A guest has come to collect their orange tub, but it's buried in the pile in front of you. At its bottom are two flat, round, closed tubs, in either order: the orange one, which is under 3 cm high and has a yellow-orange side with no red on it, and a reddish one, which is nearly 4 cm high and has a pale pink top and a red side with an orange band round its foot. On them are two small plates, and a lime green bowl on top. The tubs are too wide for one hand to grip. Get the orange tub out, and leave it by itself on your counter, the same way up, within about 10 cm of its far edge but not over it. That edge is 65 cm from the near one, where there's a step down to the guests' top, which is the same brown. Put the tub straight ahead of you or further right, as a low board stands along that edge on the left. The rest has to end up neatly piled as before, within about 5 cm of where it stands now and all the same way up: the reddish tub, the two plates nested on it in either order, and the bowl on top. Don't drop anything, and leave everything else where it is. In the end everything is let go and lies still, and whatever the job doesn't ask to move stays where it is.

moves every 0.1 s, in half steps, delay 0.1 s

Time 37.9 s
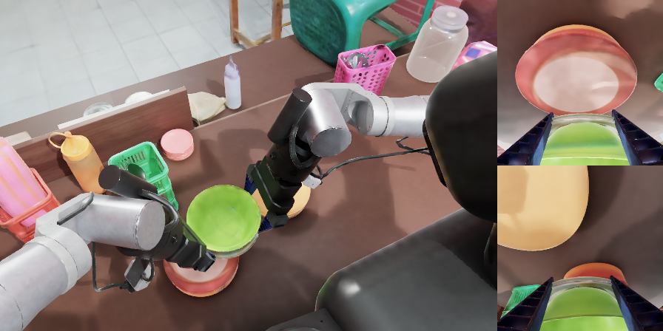C555 R500678337466593488536501407078e593616350 L475678321527593524433500575078e438578248

R468496469497496503500 L491498481
R468496469 L491498481501498498500
R470494468 L491498481
R471494470 L492498483
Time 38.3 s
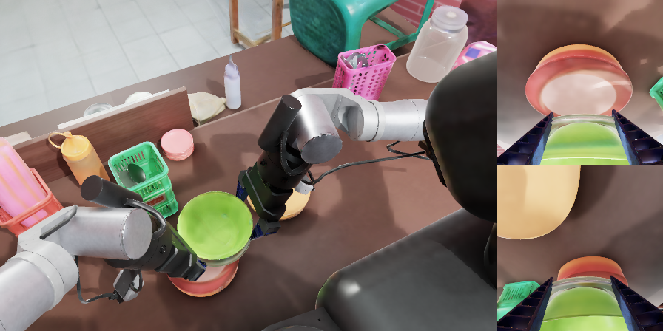C555 R495678332467593487537500407078e588617348 L470678317527593524433500574078e438577243

R471496470499496502500e474512485 L492498483
R469498470e472512484 L493500482501498498500
R468496467498496504500 L491500481
R468496467 L490500483
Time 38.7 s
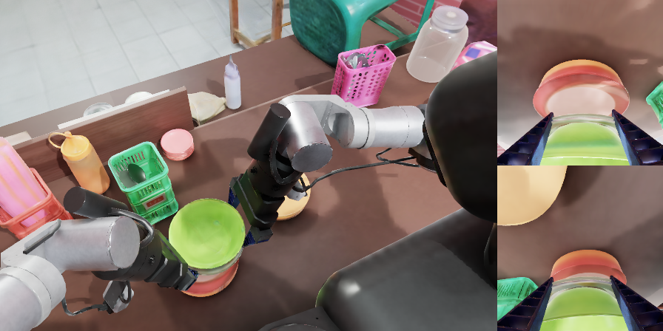C555 R492678329467594487538500408078e584618346 L467678313526593524432500573078e438576240

R468496469 L490500483502498496500
R474506474 L496512490
R480518481 L501522494
R486516483 L505518498
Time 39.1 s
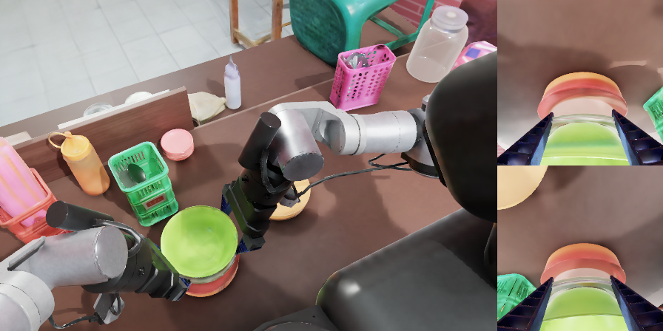C555 R489680326467594487539501408078e581618345 L464679310527593525431500573078e438575237

R487510486 L508514501
R488508488 L509512504
R495504491496498505507 L503508497501500498507
R505500493497498503507 L499502491501502498507
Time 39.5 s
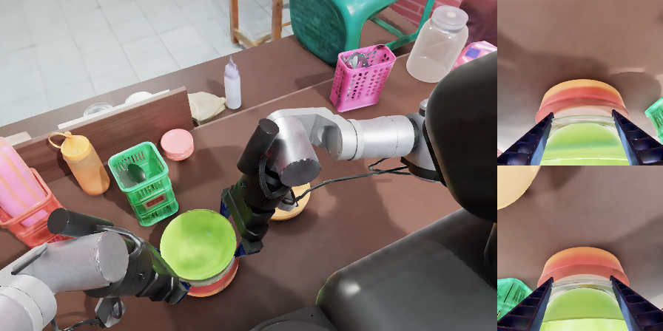C555 R488682325467593487539501408079e581619344 L464682309527593525431500572079e438577238

R512498497499498502515e517494512 L492500488500500500515
R517498505499500502512 L485500485500498500511
R522494509500500500512 L482494481500500500512
R522488509500500500506 L479490482500500500507
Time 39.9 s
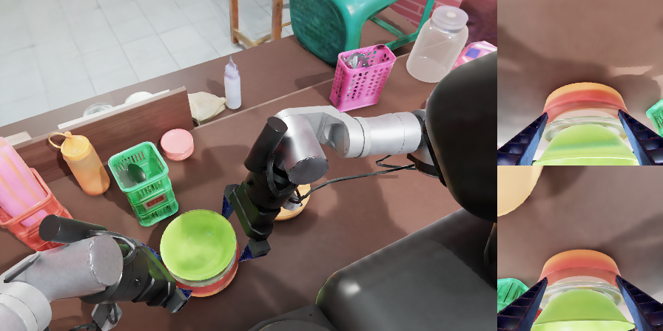C555 R491682326466593485540500408097e584619346 L462682306528593526432500573097e438576235

R520484509 L477486484
R513492505 L484492487
R513492505 L486492487
R518486508 L485488485
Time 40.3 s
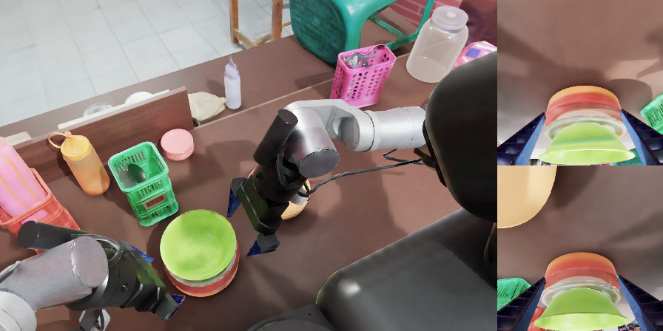C555 R494679327466593485540501408099e587618347 L459679304528593526432500573101e439574232

R521484511 L479484482
R520484509 L478484484
R518486508 L482486486
R518484508 L482486486
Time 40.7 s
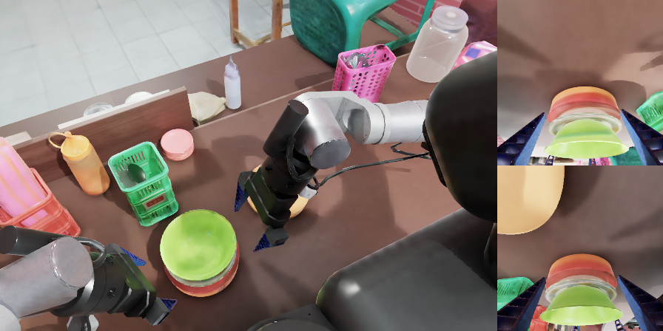C555 R498676329466593486540501408099e591616349 L456676301528593526432500573101e440572229

R518484508 L480486485
R511490505 L485492489
R504498502 L493498495
hold
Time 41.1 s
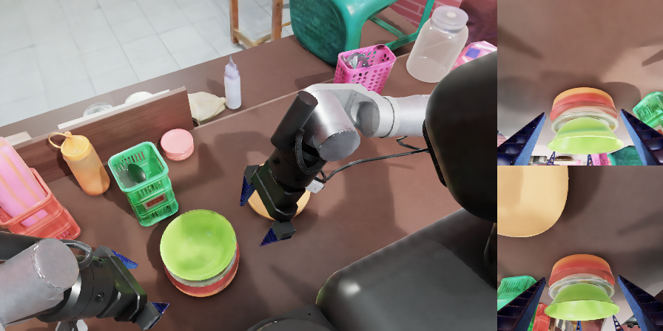C555 R501674331465593486540501408099e594615350 L453674300528593526432500573101e441570227

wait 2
R503504497503494499500e497498501
R513510490515478496500e490492502
R527516483530456491500e479482504
R536520476543436486500e468474504
